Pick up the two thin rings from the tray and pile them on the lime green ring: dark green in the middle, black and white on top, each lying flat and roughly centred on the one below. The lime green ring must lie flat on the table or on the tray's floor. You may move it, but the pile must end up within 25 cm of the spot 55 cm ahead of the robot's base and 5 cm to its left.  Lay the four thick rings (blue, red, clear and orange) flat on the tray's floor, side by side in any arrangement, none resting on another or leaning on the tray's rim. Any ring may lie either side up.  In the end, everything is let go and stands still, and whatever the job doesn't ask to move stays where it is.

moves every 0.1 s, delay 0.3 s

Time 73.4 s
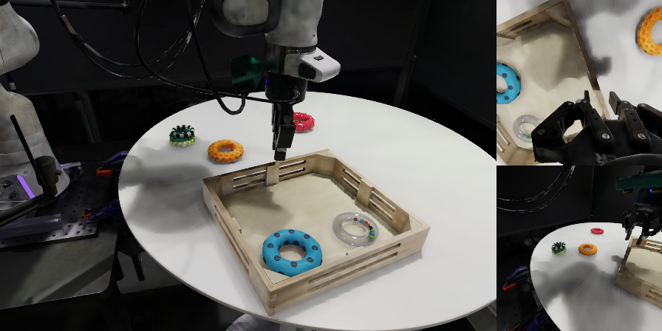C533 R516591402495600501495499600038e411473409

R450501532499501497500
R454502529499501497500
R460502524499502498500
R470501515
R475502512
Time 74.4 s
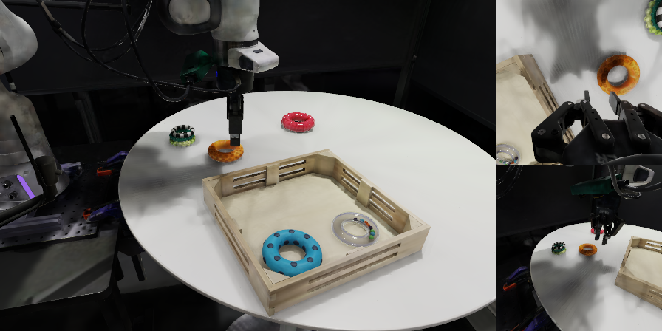C533 R494594419498600501496499600038e393466415

R487504507
R488505506
R488505506
R490504505
R491502505
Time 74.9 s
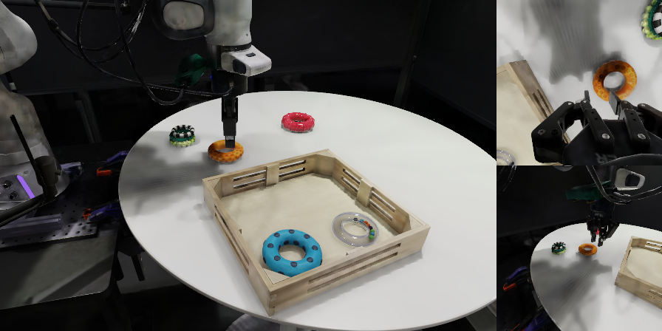C533 R492596421498600501496499600038e392465416

R492500504
R493500504
R493499504
R493499503
R494498501
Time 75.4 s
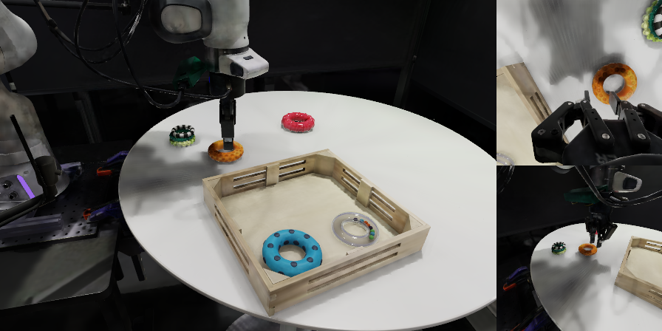C533 R491597421499600501496499600038e392465416

R496498499
R498498498
R500499498
hold
R501501499
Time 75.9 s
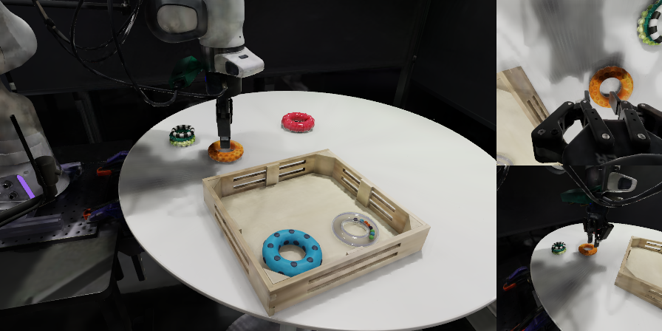C533 R489597423499600500497500600038e391465416

R501501499
R501501499
R501501499
R501501499
R501501499
R501501499
R501501499
R502514500
R502526500
R502531501
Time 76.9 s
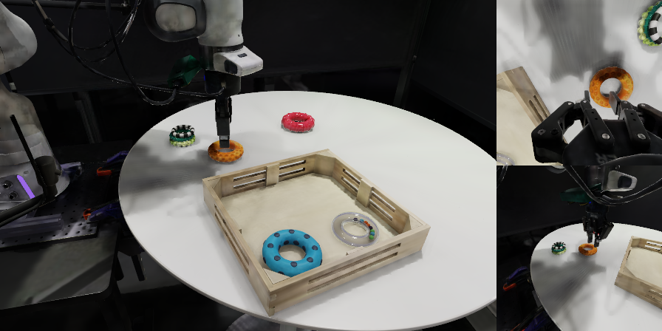C533 R488597423500600500497500600038e390465416

R501532501
R502525501
R502519500
R502512500
R502508499
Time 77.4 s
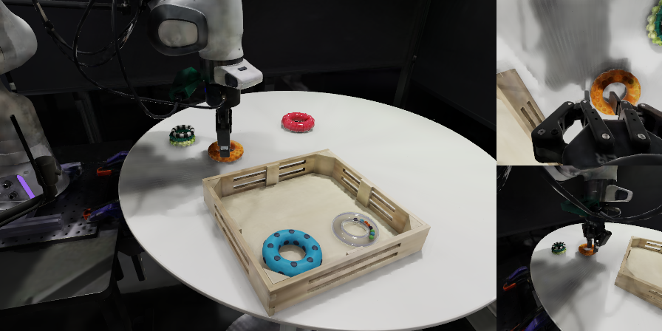C533 R488604423499600500497500600038e395466415

R502505499
R502503499
R502502499500500499495
R501502499500500499495
R501502498500500500493
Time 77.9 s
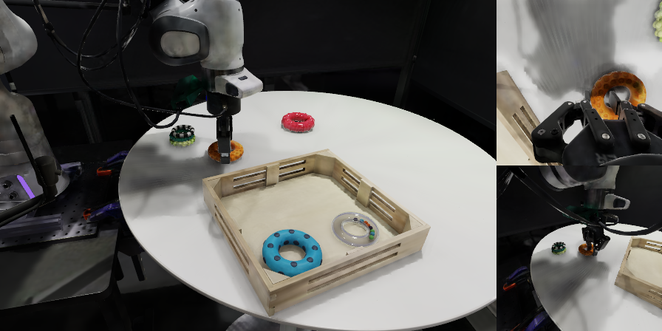C533 R489608423499600500497500600038e398467415

R500502498
R500502498500500500467
R500501499500500500470
R500500500500500500473
R500500500500500500475
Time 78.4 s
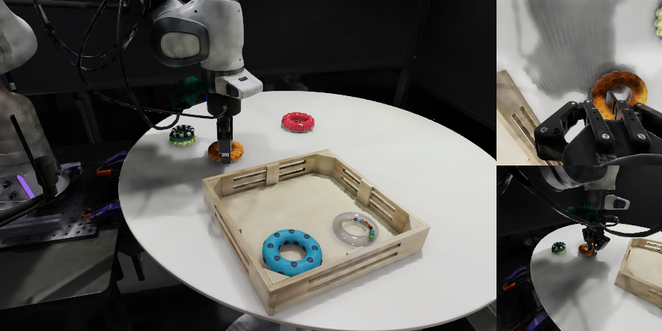C533 R489608423500600500497500600028e398467415

R500497500500500500475
R500495500500500500475
R500476500
R500458500
R499459501
R497466502
R495479504
R494488505
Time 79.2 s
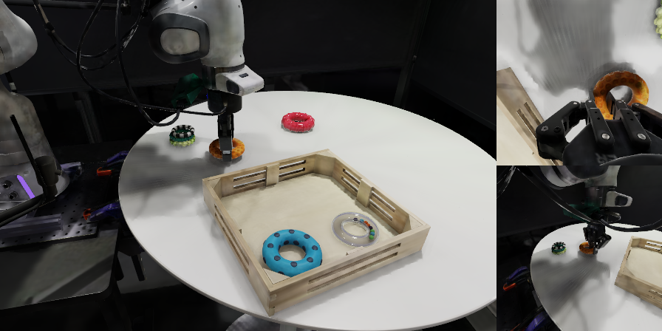C533 R490605422501600499497501600025e397467415

R493493506502499502490
R495494506
R497494505
R498496504
R499498502
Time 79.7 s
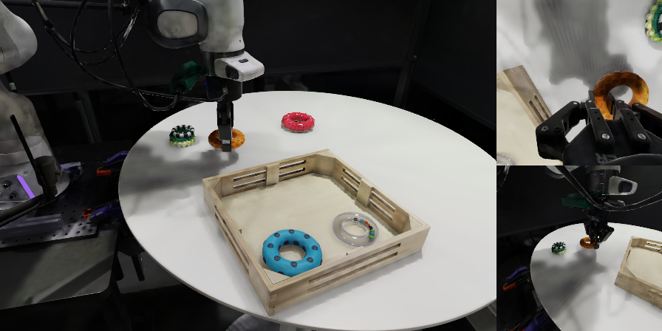C533 R490599421501600499497501600025e392465416

hold
hold
hold
hold
R501501499
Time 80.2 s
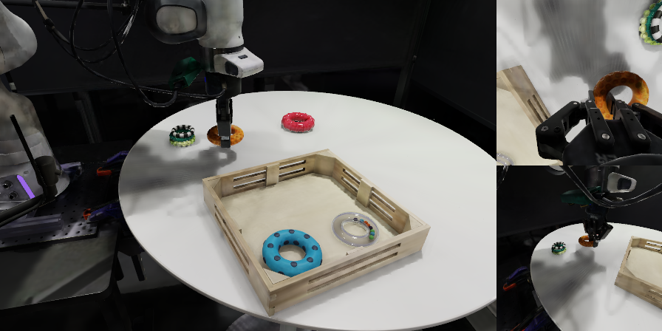C533 R489598423500600500496500600025e391465416

hold
R509498492
R517495486
R528491477
R536489470
R542489465
R545491464
R546493464
R547494465
R547494465
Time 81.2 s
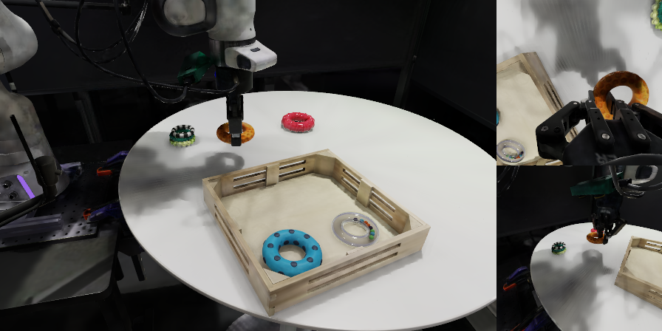C533 R497592415501600500496500600025e393466415

R547494464
R547495463
R547496462
R548500461
R548503460
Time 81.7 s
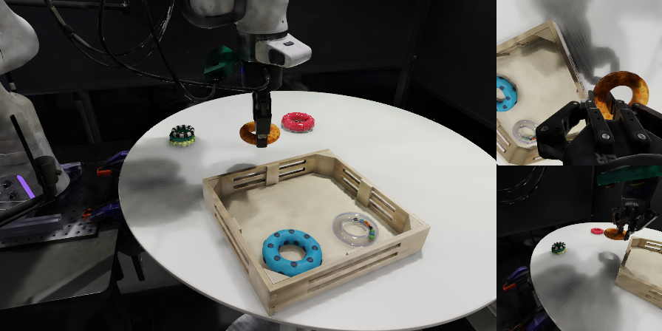C533 R510587405501600501497499600025e401469411

R548510460
R548516460
R544527462498500502490
R541536465498500502490
R533543471497500502490
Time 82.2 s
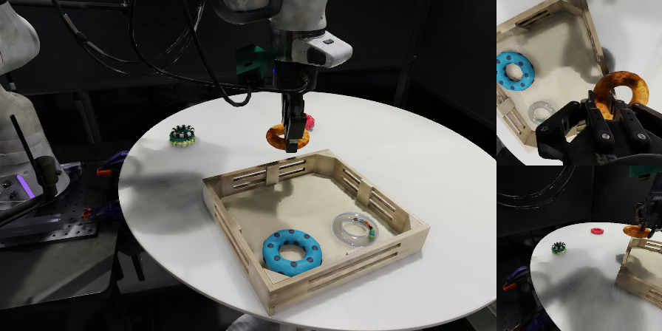C533 R524584394502600502497498600025e412474407

R526544476497500502490
R520541481497500501490
R516529484497499500490
R514524485496499499490
R512521486496499499490
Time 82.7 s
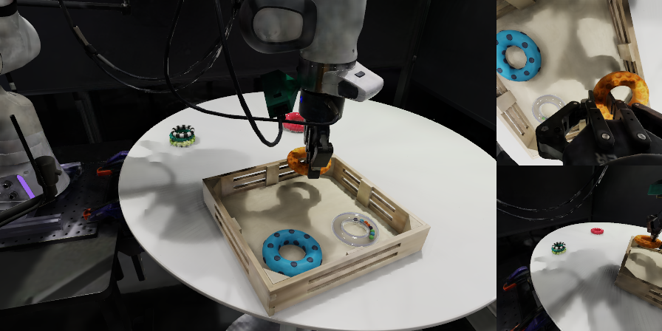C533 R534594386499600503497497600025e423483403

R511521486496500499490
R510521486496500498490
R510520486496500498490
R509519487496500498490
R508519487496500499490
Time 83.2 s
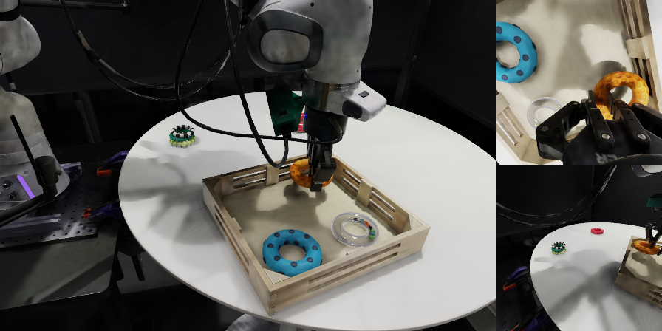C533 R535601386498600503497497600025e427487402

R508519488496500499490
R508518487496500499490
R509515487496500498490
R509513487496500498490
R508511488496500498490
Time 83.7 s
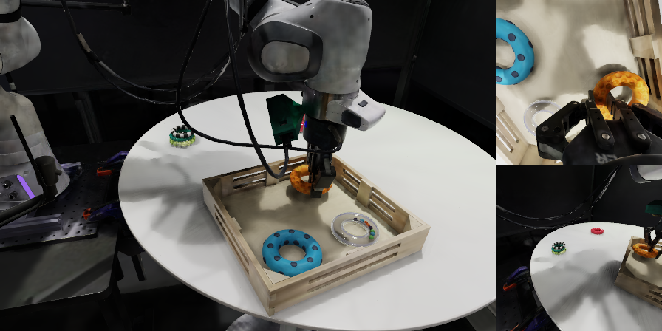C533 R535604385498600503497497600025e428488401

R508510488496500499490
R507510488496500499490
R507510488496500499490
R507509490497500499490
R505507493
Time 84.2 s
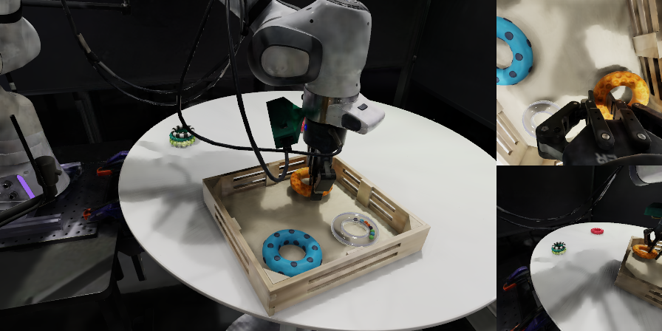C533 R536606385499600503497497600025e429489401

R504503497
R502500499
hold
hold
hold
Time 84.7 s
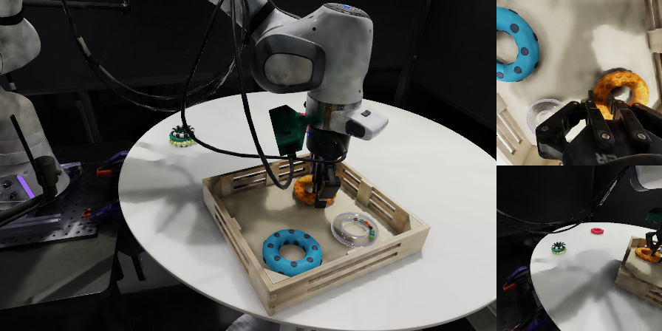C533 R538608382500600500496500600025e430491401

hold
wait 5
R499499501500500500514
R499500501500500500505
R499499501500500500513
R499499501500500500506
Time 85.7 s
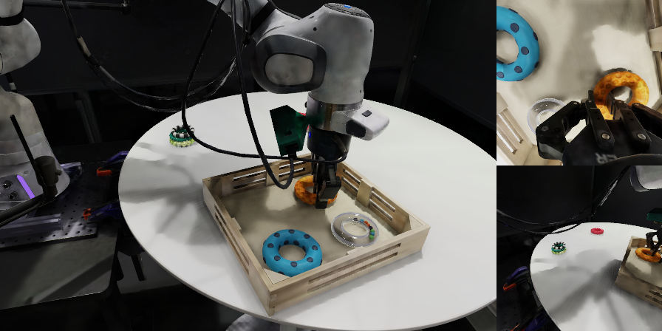C533 R538608382500600500497500600025e431491401

R499498501500500500506
R499496501
R498485501
R498474500
R498462506
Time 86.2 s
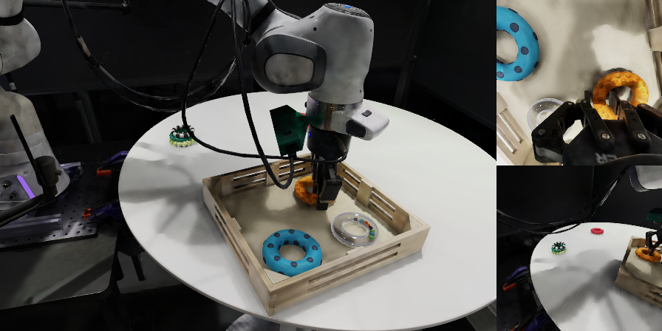C533 R538608382500600500496500600038e430491401

R496455512
R495459526
R495466536
R494477545500500502505
R493485549500500502505
R492491549
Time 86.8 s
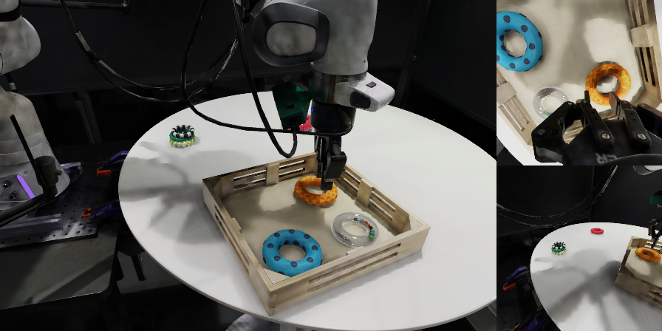C533 R539596386502600500497500600038e427487403

R490494548
R489495547
R489496546
R489496546
R490497545
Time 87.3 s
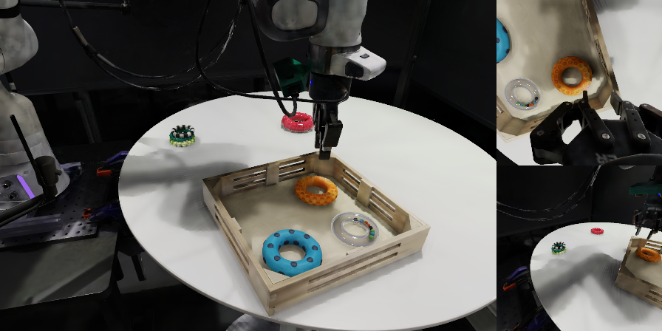C533 R541592405502600500496500600042e426485408

R490497545
R490497545
R490498545
R491498545
R492499545
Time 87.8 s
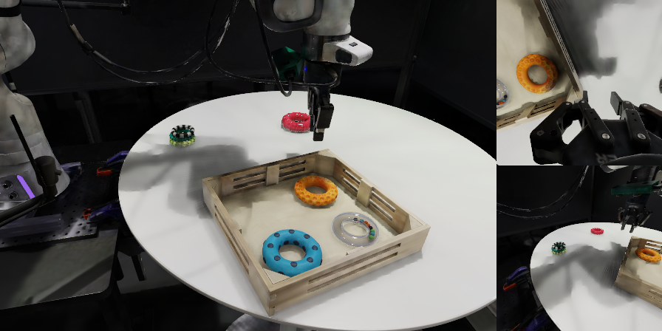C533 R541591423502600501496499600042e426484414

R494500544
R496502544
R498503545
R500505542
R502507537
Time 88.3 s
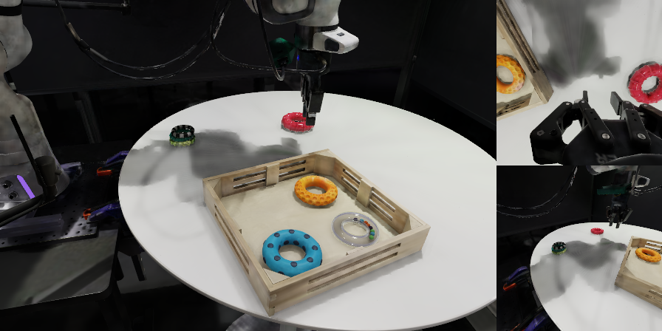C533 R539591442502600501496500600042e426484420

R502508530
R503506518
R503507514
R503507511
R502508512
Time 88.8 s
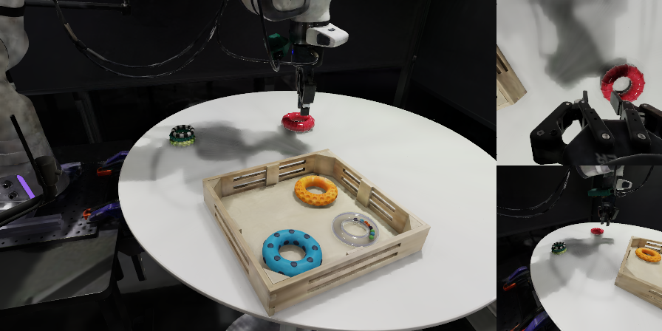C533 R538592457502600500496500600042e427486425

R501508512
R501506510
R501507507
R502508505
R502510504
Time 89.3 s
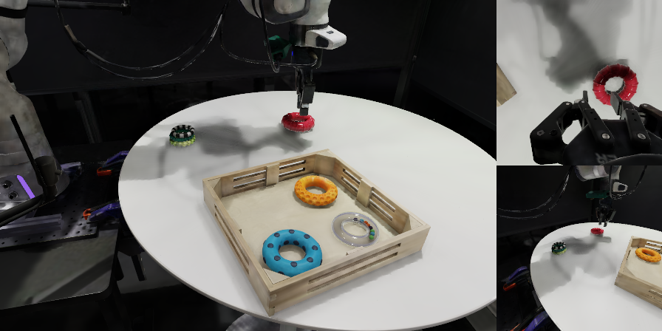C533 R538594462502600500497500600042e429488426

R502510504
R503507504
R503505503
R503503502
R503502502
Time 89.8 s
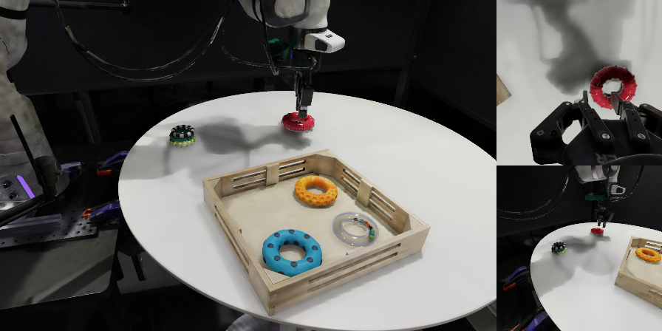C533 R538597463501600500497500600042e430489427

R503502502
R503502502
R503502501
R502502500
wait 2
R499499498
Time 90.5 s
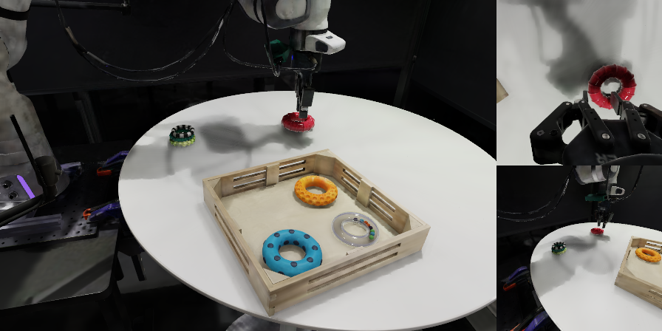C533 R539597464501600500496500600042e431490428

R498499498
R499499499
hold
hold
hold
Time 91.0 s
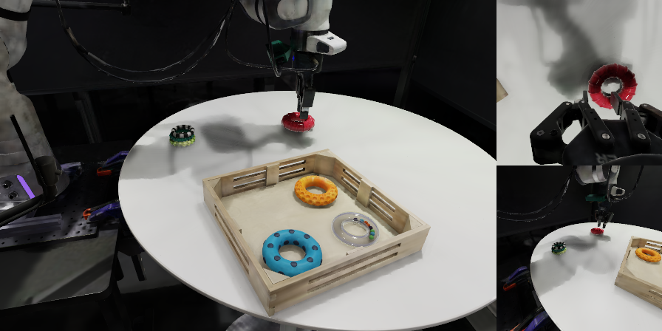C533 R539598464500600500497500600042e431491428

hold
R498511499
R498524499
R498529500
R499531500
R501525501
R501519501
R501512501
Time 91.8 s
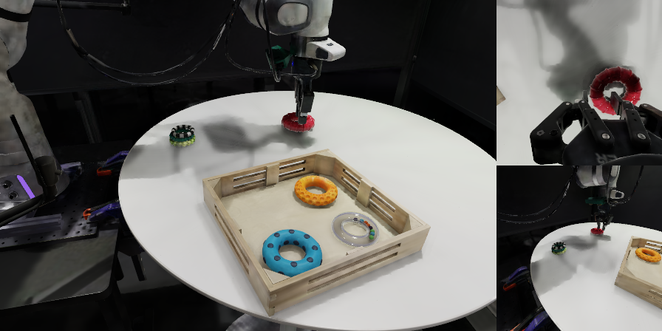C533 R538602464498600499497501600042e432492428

R501509501
R501506501
R501505501
R501504501501500498494
R501504501501500498494
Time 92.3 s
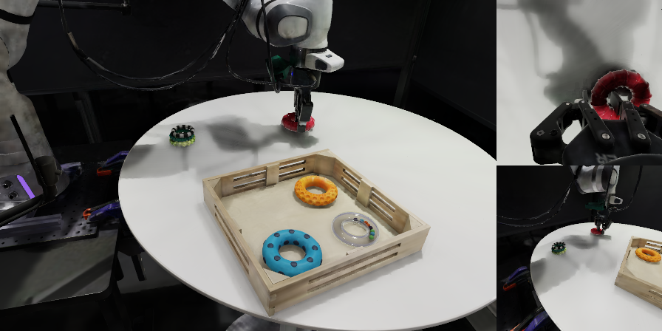C533 R538608464498600499496501600042e434494429

R500503500501500498493
R500502500
R499501499500500499464
R499499499500500500466
R499497499500500500470
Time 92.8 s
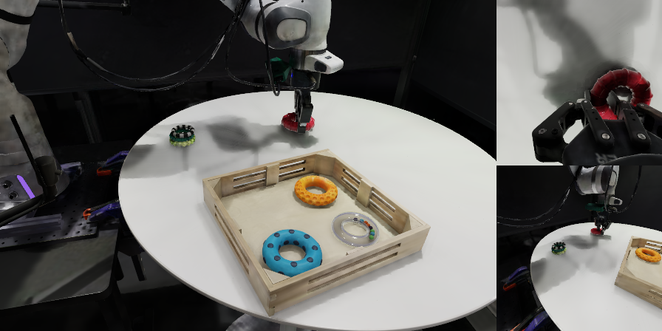C533 R539609464499600500496500600035e434494429

R499497499500500500472
R499495499500500500472
R499492499500500500472
R499474499
R498457499
R497460499
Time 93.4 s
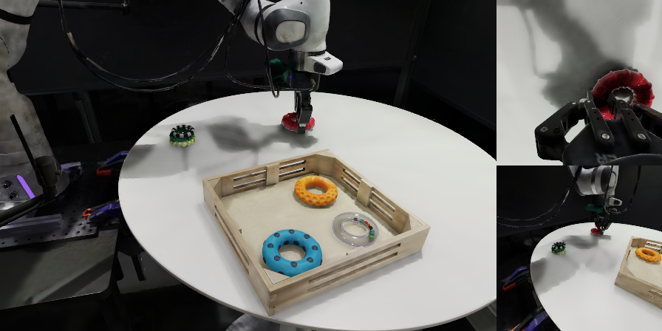C533 R539609464500600500496500600028e434494428

R495471499
R494485501
R493496502501500504490
R493500502501500504490
R494500502501500503490
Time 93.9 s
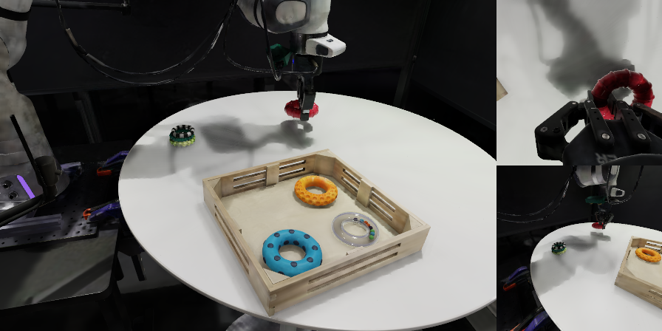C533 R540599464503600499497501600028e431490428

R496499503
R498499503
R499498503
R500498502
R501498501
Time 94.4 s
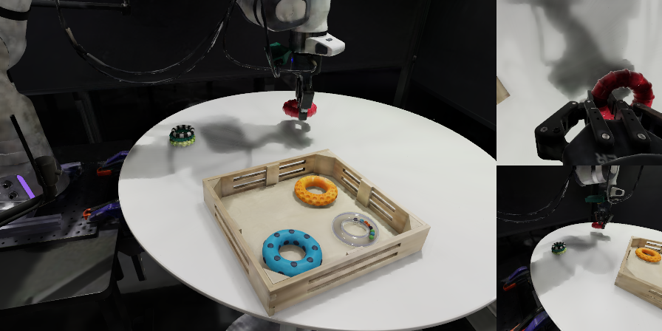C533 R539599463501600499496502600028e431490428

R502498500
R502498500
hold
hold
hold
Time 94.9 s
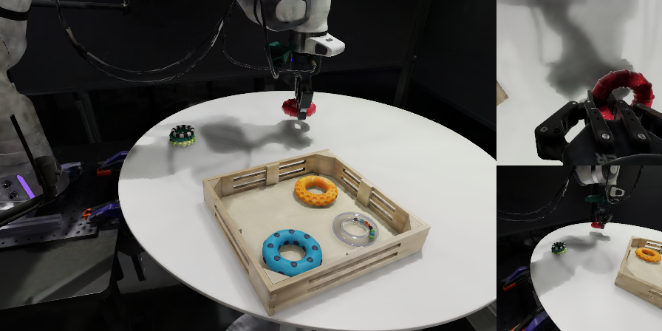C533 R538599464500600500497500600028e431490428

hold
hold
R500501499
R499500498
R496499488
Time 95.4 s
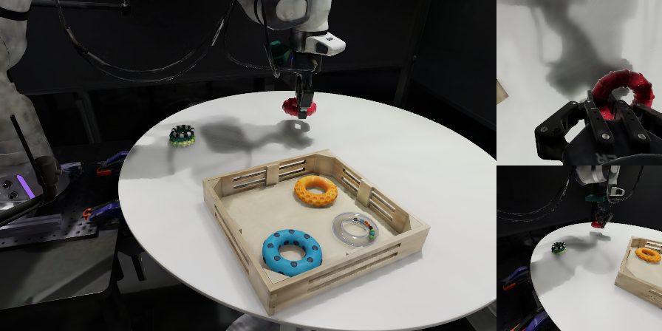C533 R538598464500600500497500600028e431490427

R493497478
R488494465
R482492457
R478490452
R476489452
R476490452
R477490453
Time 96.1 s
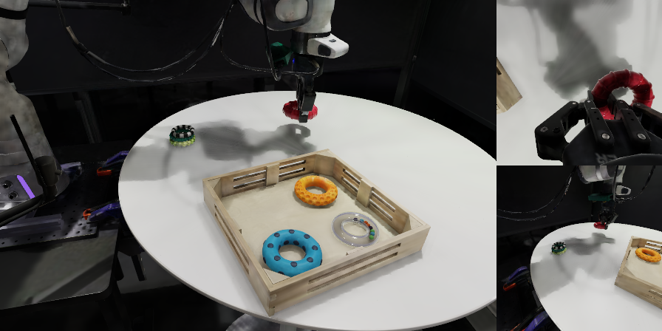C533 R537597455499600500497500600028e429488424

R478491453
R478492454
R479492454
R479492454
R480492454
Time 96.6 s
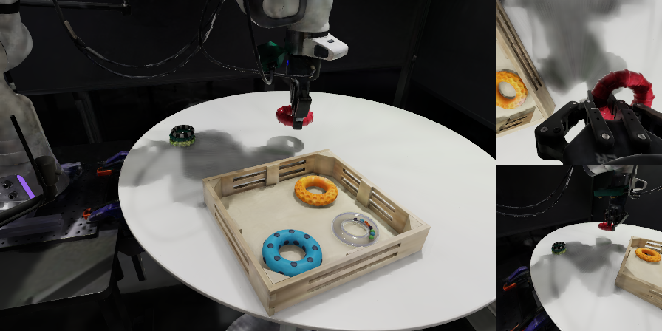C533 R531593437497600500496500600028e423481418

R480491454
R480491454500500497490
R481491454500500497490
R481491454499500497490
R481492454499500497490
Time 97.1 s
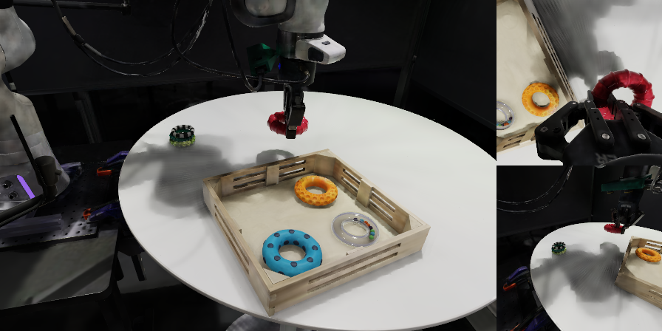C533 R525590419497600500496500600028e416476413

R481492455499500497490
R481492455500500497490
R481492455500500497490
R482493455500500497490
R482496454
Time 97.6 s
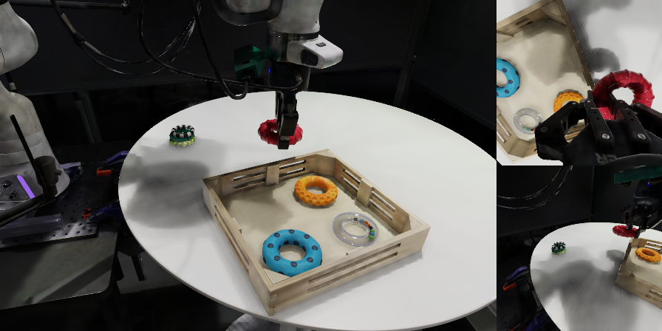C533 R519587402497600500496500600028e410473410

R482499455
R482506456
R483512457
R485521461499501497490
R487529464499501497490
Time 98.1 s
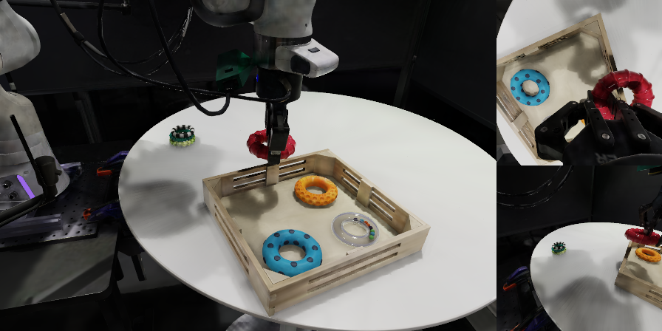C533 R513585384497600501496499600028e406471406

R492536473499500497490
R496539481499500497490
R500537487499500497490
R502533492499500497490
R503527494499500497490
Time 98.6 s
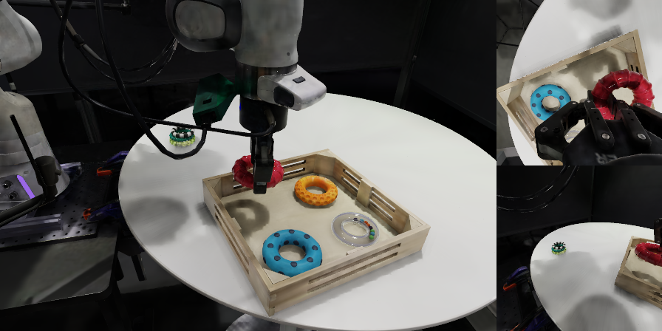C533 R507592371497600501497499600028e406472403

R504522495498500497490
R504518495498500497490
R503514495498500497490
R503513495498500497490
R503513495498500497490
